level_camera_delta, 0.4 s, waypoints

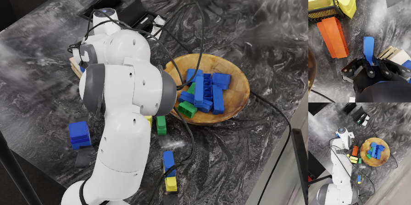R -162 1040 963, 0 100 0, -97 0 25, 27. Camera 1070, 0 77 64, 100 0 0

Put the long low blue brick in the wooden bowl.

R502497498500500500474
